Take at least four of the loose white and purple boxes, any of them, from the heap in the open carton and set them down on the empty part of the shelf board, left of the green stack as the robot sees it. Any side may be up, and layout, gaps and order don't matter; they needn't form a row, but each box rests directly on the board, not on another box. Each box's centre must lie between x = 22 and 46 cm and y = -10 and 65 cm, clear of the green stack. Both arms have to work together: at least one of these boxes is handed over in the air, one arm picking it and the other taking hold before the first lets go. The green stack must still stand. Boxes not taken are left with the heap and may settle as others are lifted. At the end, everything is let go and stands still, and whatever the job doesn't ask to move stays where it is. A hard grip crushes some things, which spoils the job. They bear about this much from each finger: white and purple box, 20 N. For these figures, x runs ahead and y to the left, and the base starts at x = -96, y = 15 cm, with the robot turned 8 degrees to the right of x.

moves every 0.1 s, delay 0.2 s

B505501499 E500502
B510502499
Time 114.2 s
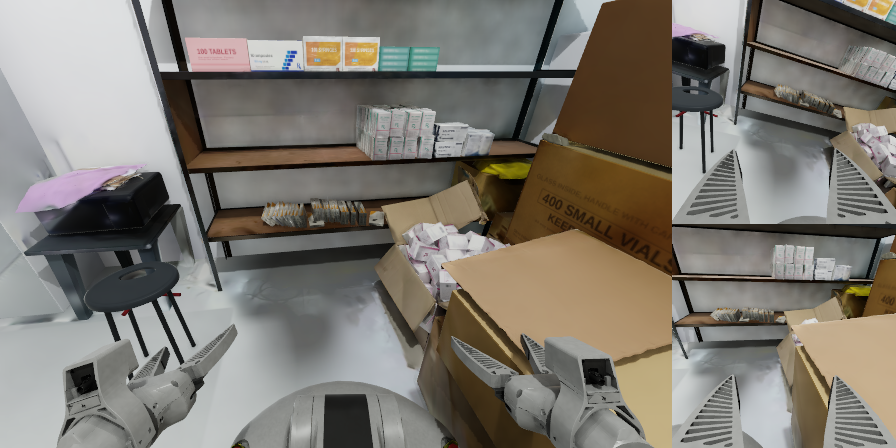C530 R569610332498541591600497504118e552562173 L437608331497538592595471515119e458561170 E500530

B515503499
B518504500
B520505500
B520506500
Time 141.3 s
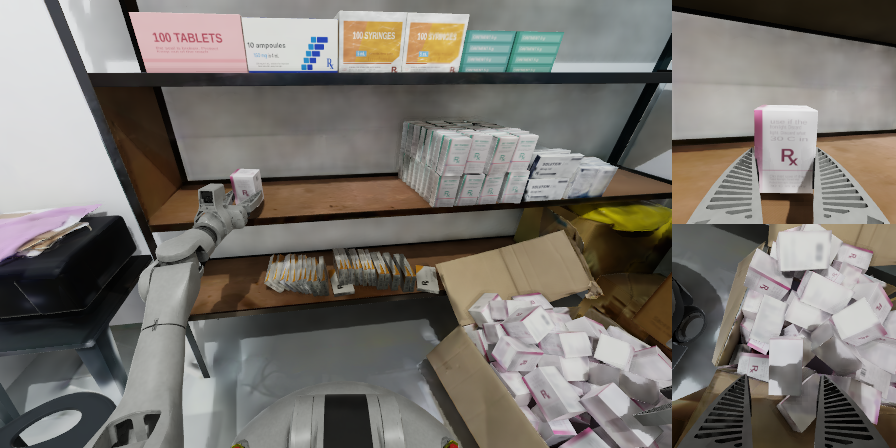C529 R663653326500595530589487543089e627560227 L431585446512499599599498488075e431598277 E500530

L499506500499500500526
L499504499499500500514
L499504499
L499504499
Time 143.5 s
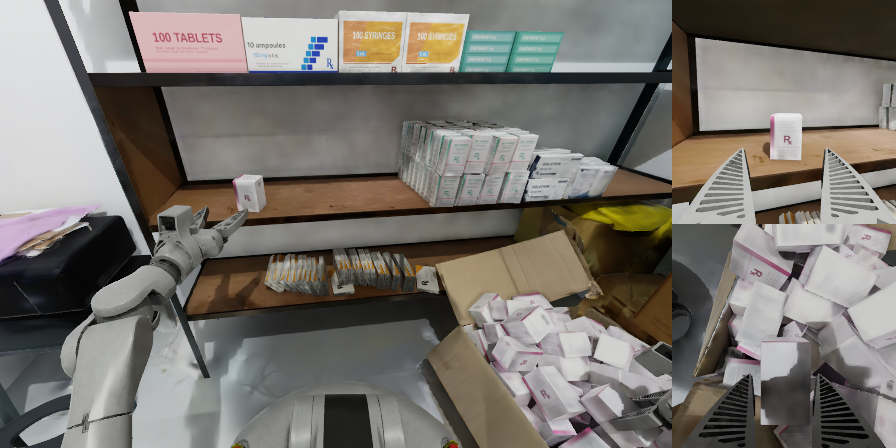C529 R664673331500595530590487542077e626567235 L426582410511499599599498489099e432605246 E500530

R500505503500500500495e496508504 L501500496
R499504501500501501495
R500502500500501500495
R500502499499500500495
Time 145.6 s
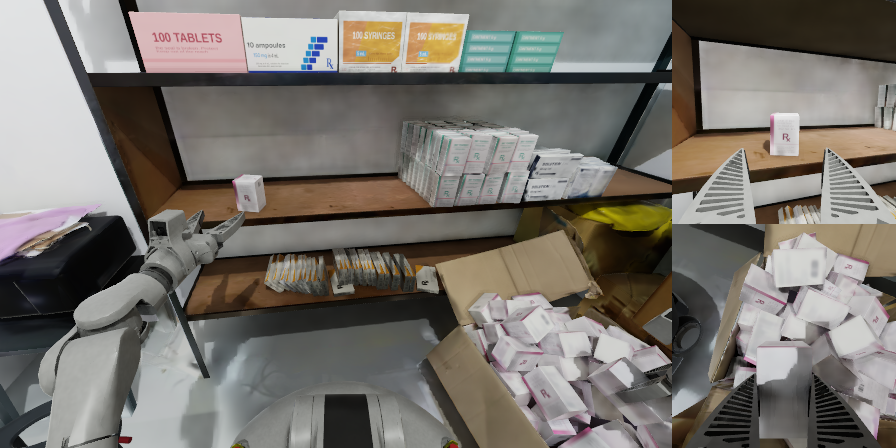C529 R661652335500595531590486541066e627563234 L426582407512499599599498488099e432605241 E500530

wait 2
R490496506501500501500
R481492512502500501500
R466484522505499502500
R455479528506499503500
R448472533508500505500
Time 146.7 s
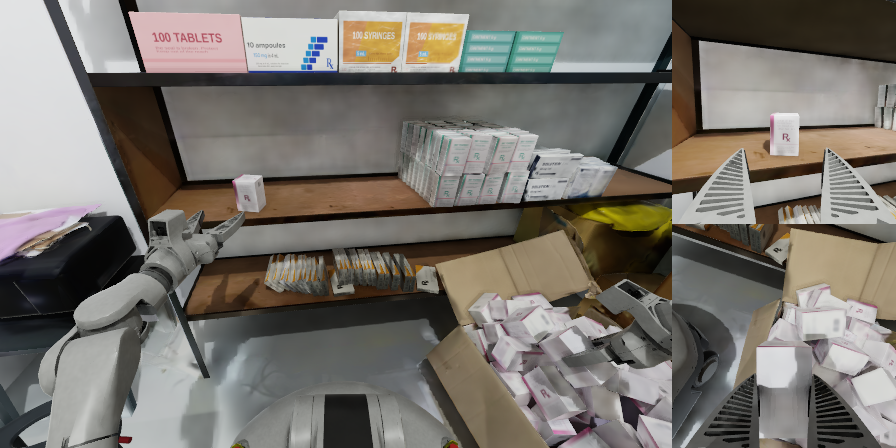C529 R630639351492589544590488541066e625569236 L426582407512499599599498488099e432605241 E500530

R442466531512499507500
R443465532513499507500
R442464531514499507500e484522511
R442463531514500508500e483522512
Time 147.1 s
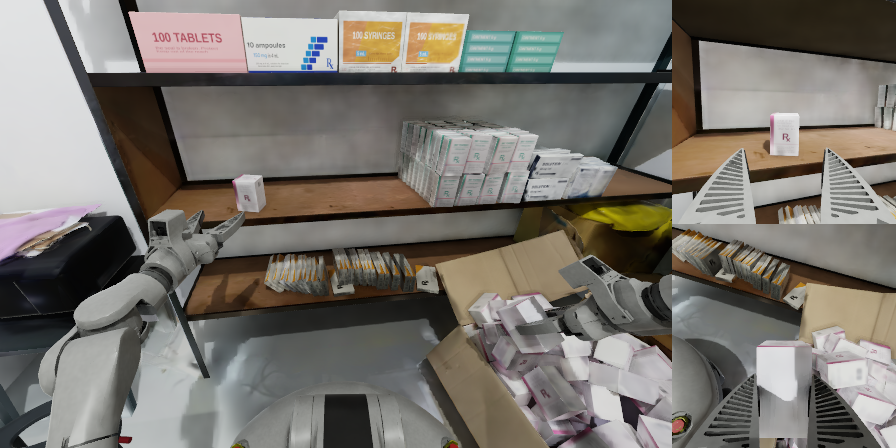C529 R606626362483580557591490541066e619578239 L426582407512499599599498488099e432605241 E500530

R443465529514500508500
R443463530514499508500
R442462531514499508500
R443462531515499508500e478518513
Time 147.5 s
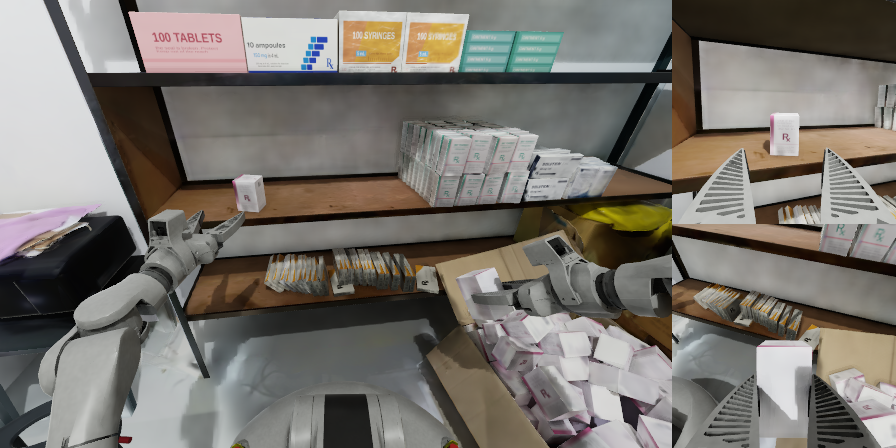C529 R582613373474566571591493540066e611588244 L426582407512499599599498488099e432605241 E500530

R442462531515499509500e480514509
R445463531514499508500
R444461532514499508500
R446460534515500508500
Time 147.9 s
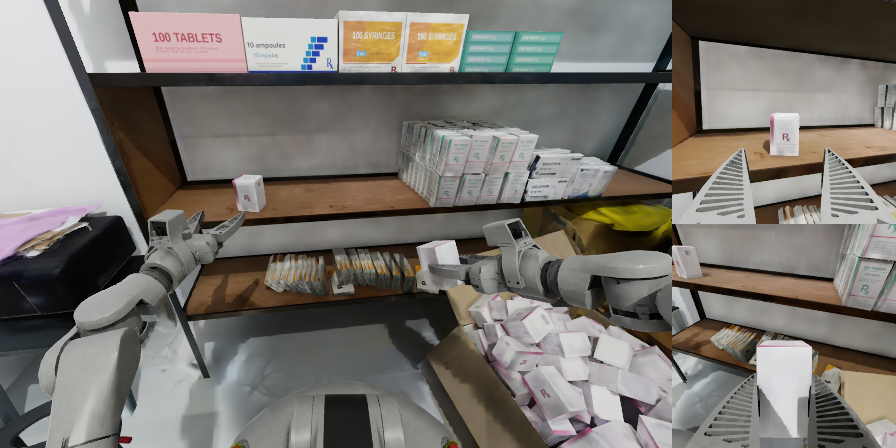C529 R557601385466548581591495541066e600596249 L426582407512499599599498488099e432605241 E500530

R447461534515500508500
R448463536514500508500
R449464538513500508500
R451465541512500507500
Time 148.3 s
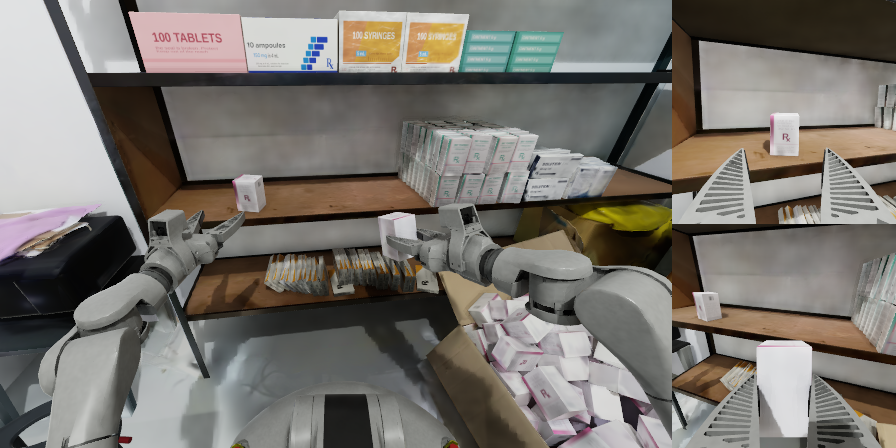C529 R533588397460528587591497542066e589601256 L426582407512499599599498488099e432605241 E500530

R452466543512500507500
R453469547511501506500
R454473549510501506500
R457477554509500506500
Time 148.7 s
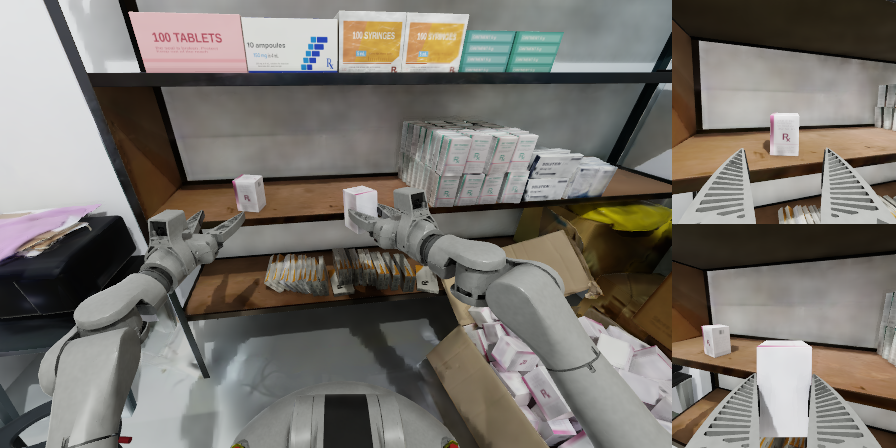C529 R511578413457512590590498543066e577602268 L426582407512499599599498488099e432605241 E500530

R460482557509500506500
R465491558506500504500
R470498557503500502500
R478502548
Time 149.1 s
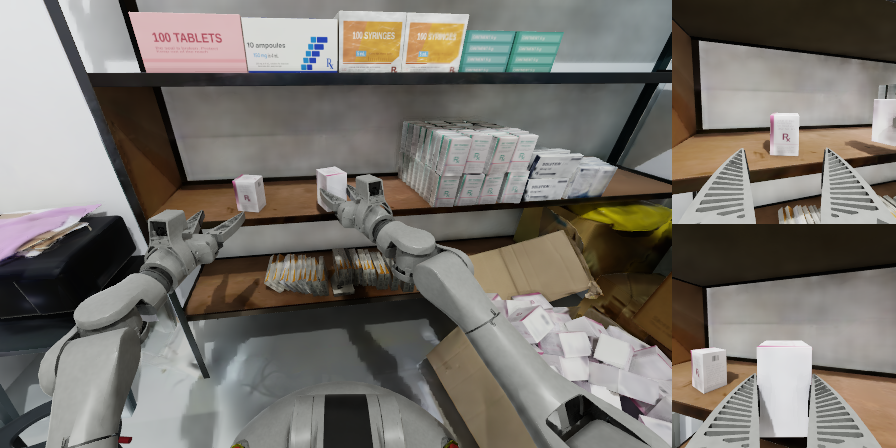C529 R493575435457500590590500543066e563598282 L426582407512499599599498488099e432605241 E500530

R483505538
R489509525
R493510515
R497511508
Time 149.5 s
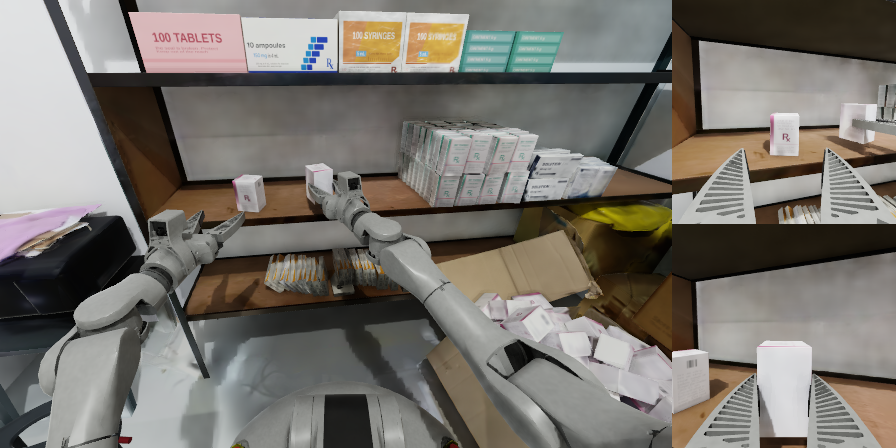C529 R486579451457499590590500543066e553591293 L426582407512499599599498488099e432605241 E500530

R499511504
R500505501500500500524
R500501500500500500524
R500499500500500501514e496500498
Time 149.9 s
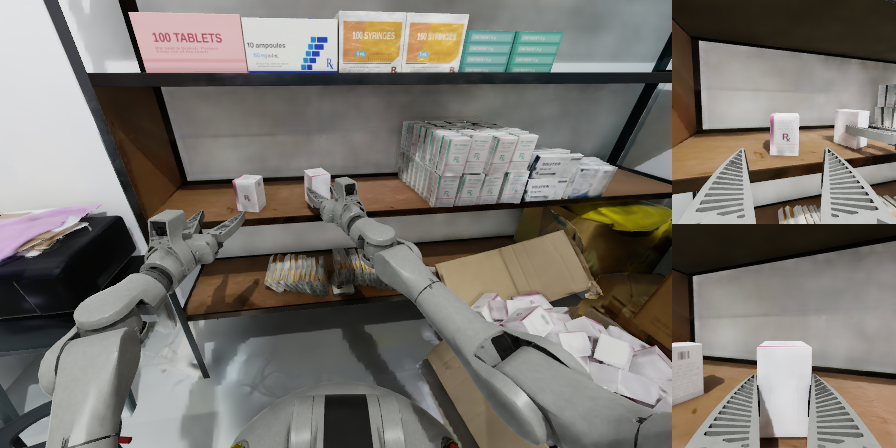C529 R485583453457499590590500543076e551590295 L426582407512499599599498488099e432605241 E500530

hold
R503503501
R504505501
R503503501
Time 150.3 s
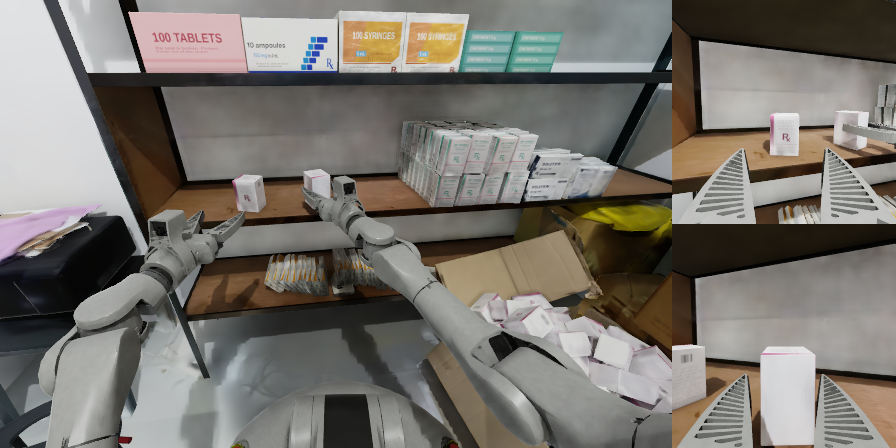C529 R484582452456498590590500544089e550589295 L426582407512499599599498488099e432605241 E500530

R502501500
hold
hold
R500498500
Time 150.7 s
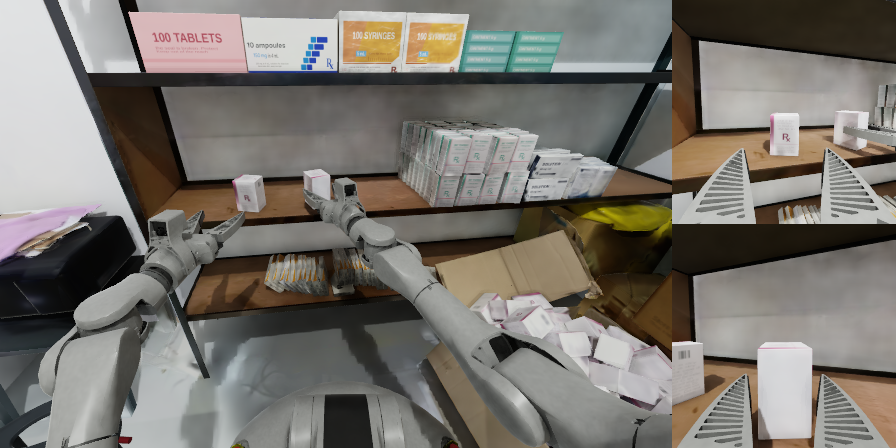C529 R485584453457499590590500543089e550590295 L426582407512499599599498488099e432605241 E500530

hold
R506498489
R511497479
R527504465
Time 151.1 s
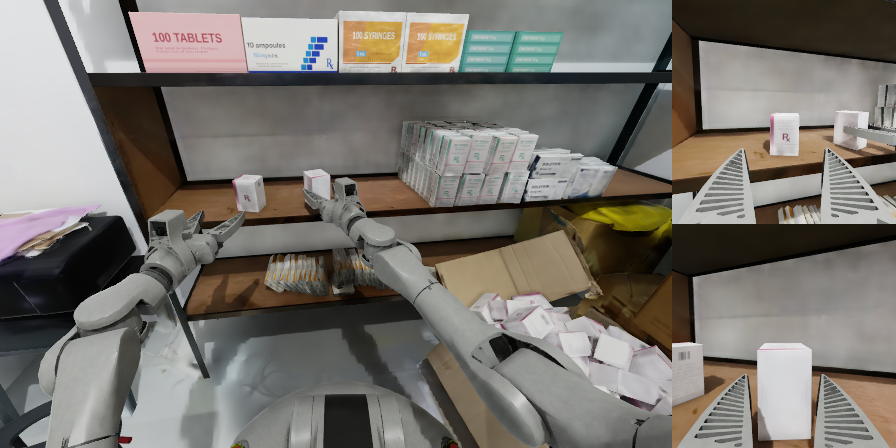C529 R485581451456497590590500544089e552592292 L426582407512499599599498488099e432605241 E500530

R539506455
R551515453
R556521454
R556529456496500497500
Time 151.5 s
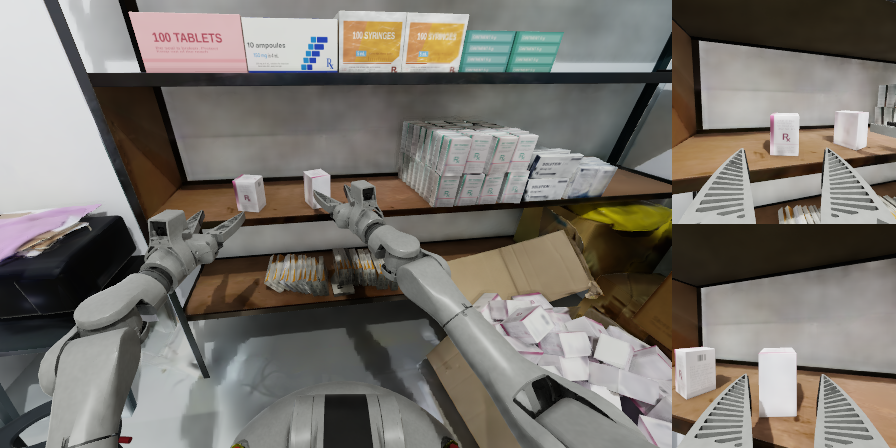C529 R497580438457496590590501543089e561599281 L426582407512499599599498488099e432605241 E500530

R556533457492500497500e535508452
R556535459489500497500e532503456
R552537458487500497500
R552538459485500496500
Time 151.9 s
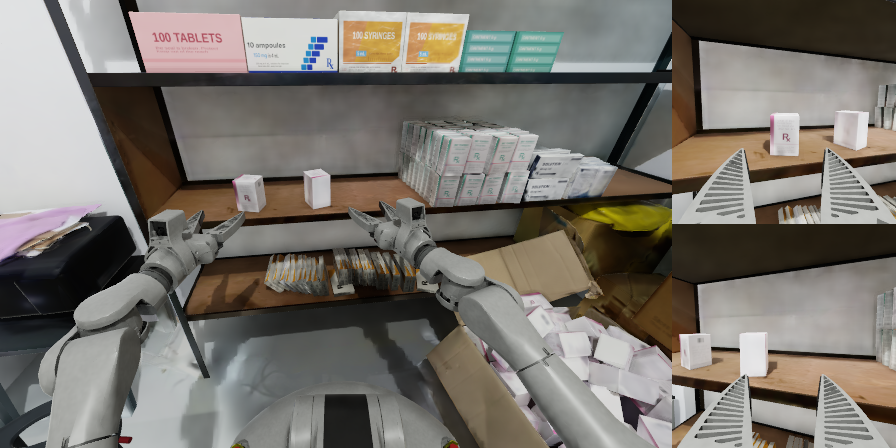C529 R525588420458504591591502542089e579603262 L426582407512499599599498488099e432605241 E500530

R552539460484500496500
R552539461483500495500
R552540461482500495500
R553539461481501495500
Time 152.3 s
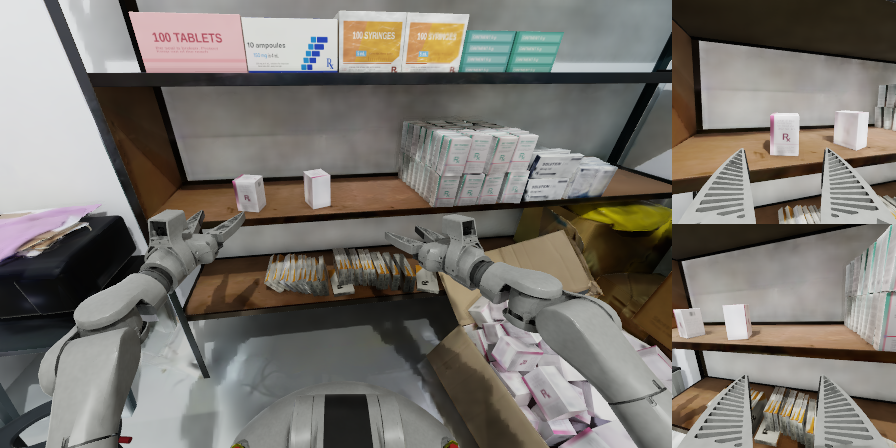C529 R549601405460525588592506539089e592600250 L426582407512499599599498488099e432605241 E500530

R553539461480501495500
R552538461479500495500
R555538462479501495500
R557537463480501495500e528477502
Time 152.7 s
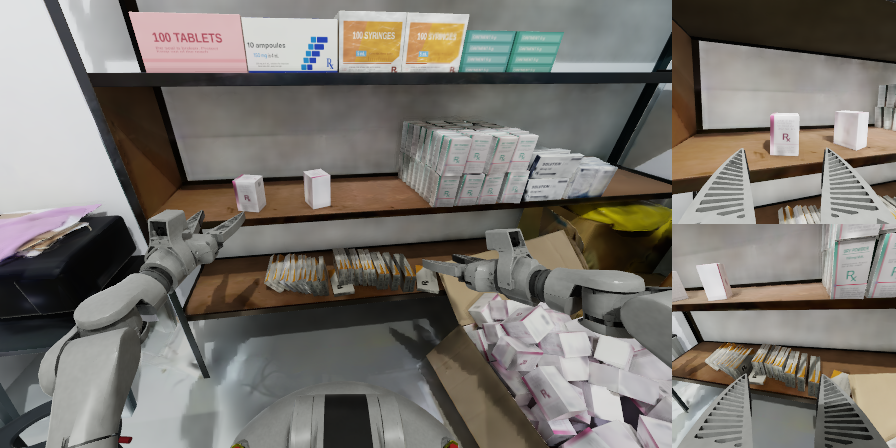C529 R569612392464546581593510536089e603594246 L426582407512499599599498488099e432605241 E500530

R556536462480501496500
R557535462480502496500
R558534463480502495500
R558533463480501495500e533455503
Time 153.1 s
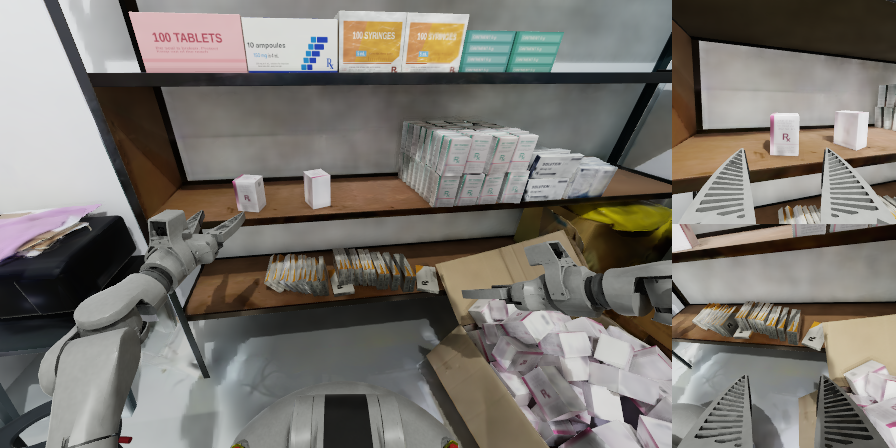C529 R596627376469571563594514530089e616582248 L426582407512499599599498488099e432605241 E500530

R561533463481501495500e530453504
R561536463482501495500
R560535463483501495500
R559534466485501496500
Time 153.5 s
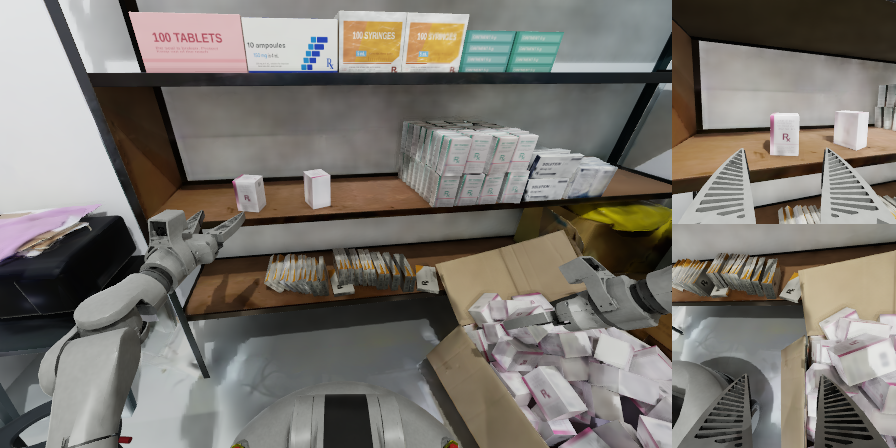C529 R619641361474587542595517525089e626568250 L426582407512499599599498488099e432605241 E500530

R560533469487502496500
R555529477490502496500
R549525485493501496500
R532519499497501498500e491518520
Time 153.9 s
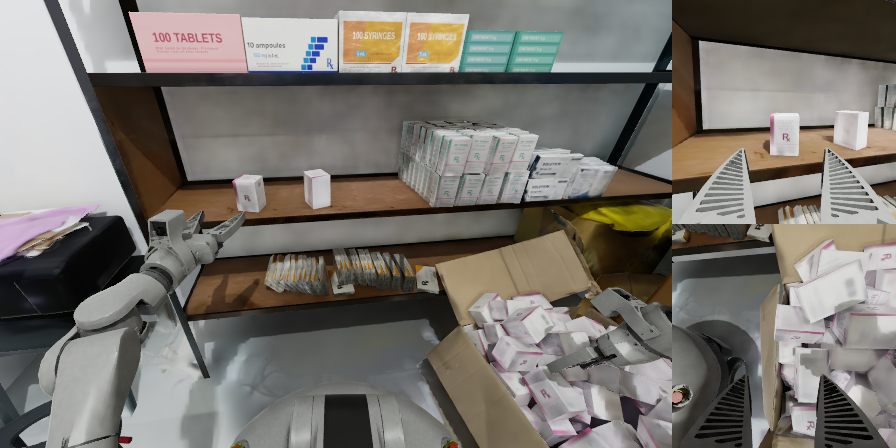C529 R641659345479595522597517520089e628561255 L426582407512499599599498488099e432605241 E500530

R516516508499501499500e488523519
R500513505
R498501506
hold
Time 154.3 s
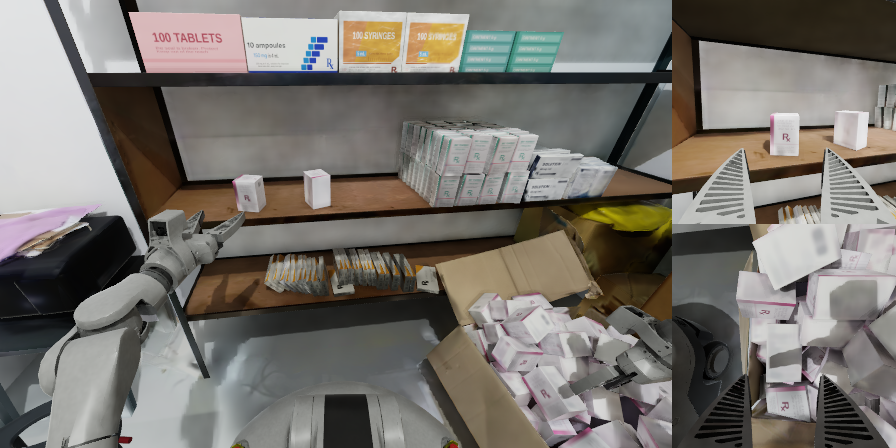C529 R650666343482597518597515518089e626565261 L426582407512499599599498488099e432605241 E500530

hold
hold
hold
hold
hold
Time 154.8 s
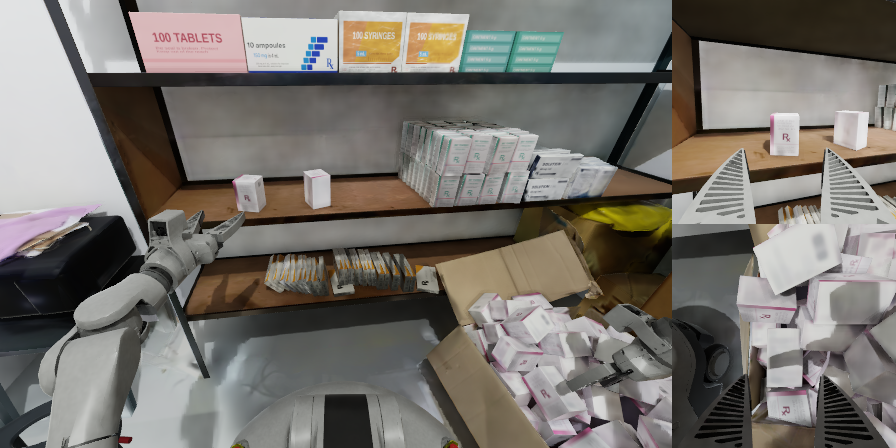C529 R650666344481596519597515518089e626566262 L426582407512499599599498488099e432605241 E500530

hold
R499507500
R498513502
R496519506500500501496
R496523510
R493523513501499501495
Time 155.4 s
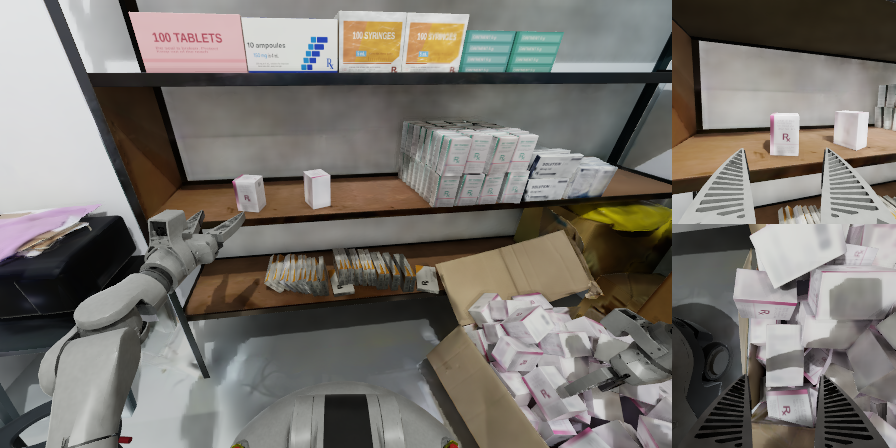C529 R650672343482597517597516518088e624569264 L426582407512499599599498488099e432605241 E500530

R492523512
R492520512501500501495
R493519510501500501495
R495514509501500500495
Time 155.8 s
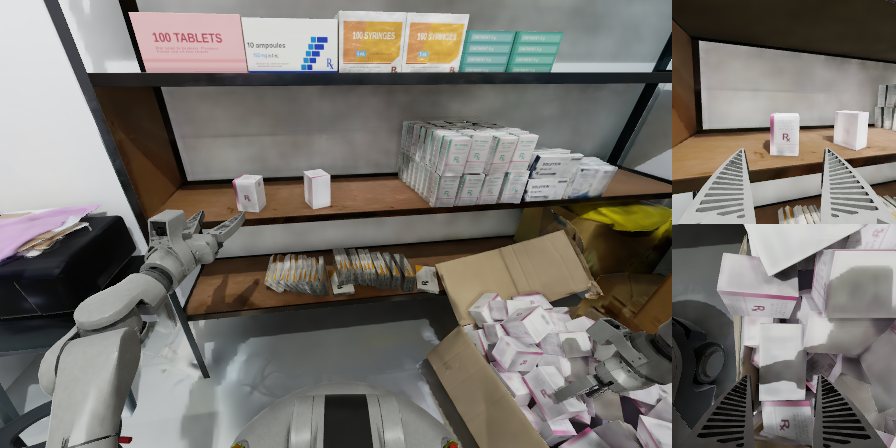C529 R648682346481597516597516518081e619574269 L426582407512499599599498488099e432605241 E500530

R495510506501500500495
R498507504501500500495
R500506503500500500495e493505506
R500504503500500500495e494504506
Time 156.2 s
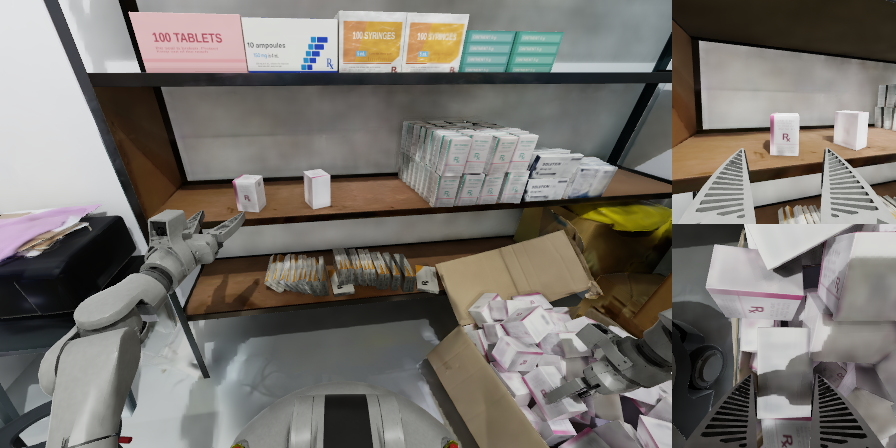C529 R646686348480597517597517518074e616577272 L426582407512499599599498488099e432605241 E500530

R499501505501500500495
R500500504501500500495
R501500504501500500495
R499492503501500500495
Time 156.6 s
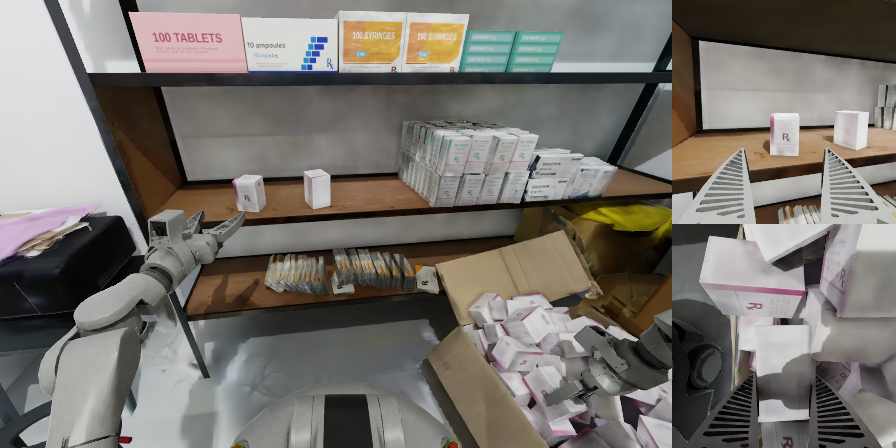C529 R646688348480597516597517518067e615578273 L426582407512499599599498488099e432605241 E500530

R498485502501499499495
R498477497500500499495
R496473494500500500495
R495466495500500500508
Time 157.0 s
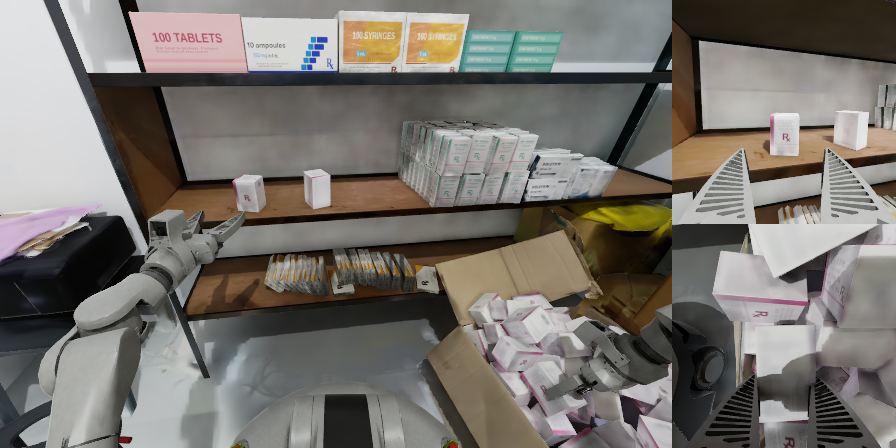C529 R644682349480597517597517519065e618576270 L426582407512499599599498488099e432605241 E500530

R494463495
R495470497
R496480498
R498490500
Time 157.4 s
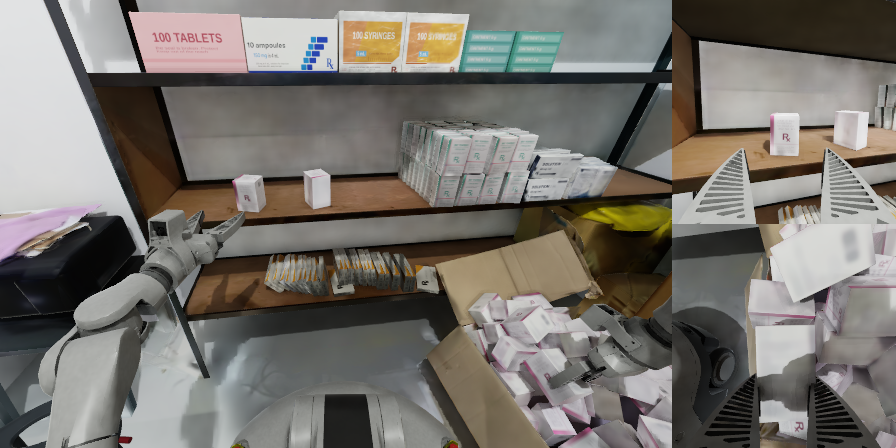C529 R641668348480596517597517519064e622571265 L426582407512499599599498488099e432605241 E500530

R500497501
hold
hold
R499488502502500500500
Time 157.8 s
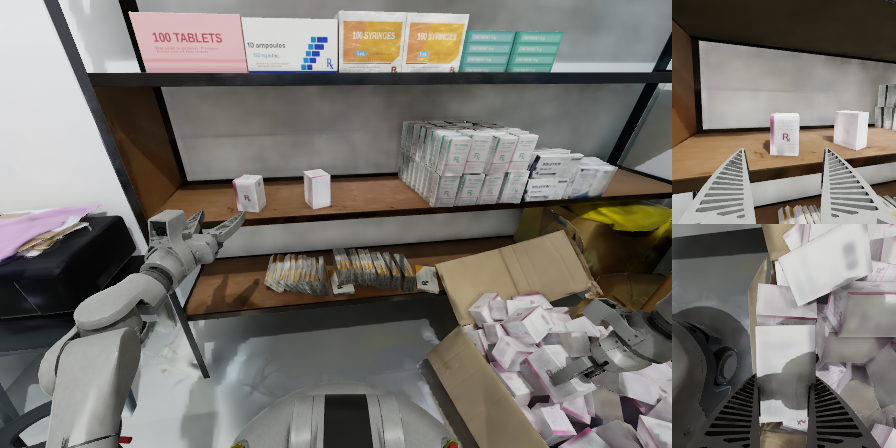C529 R640666348480597517597517519064e624568264 L426582407512499599599498488099e432605241 E500530

R498476503
R491464502504500500500
R483452508508500502500
R472456504508499502500
R463458507508499502500
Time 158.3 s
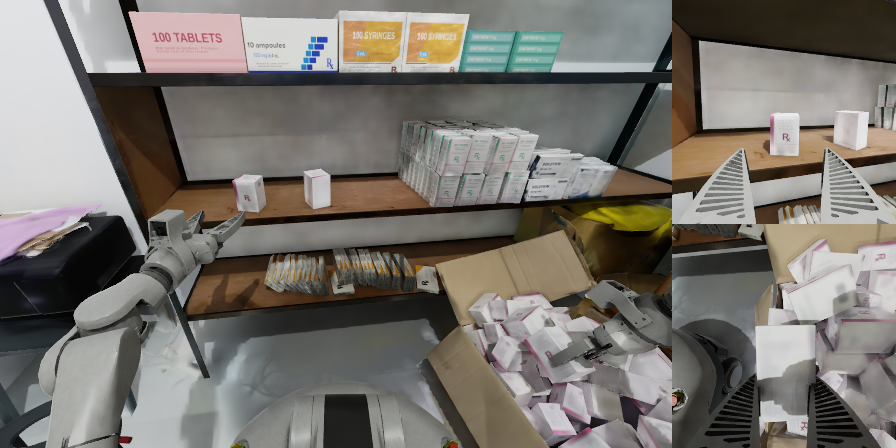C529 R637651353479594525597517520064e626565261 L426582407512499599599498488099e432605241 E500530

R455461512510498503500
R452460519513498504500
R449461524515499505500
R448461527516499505500
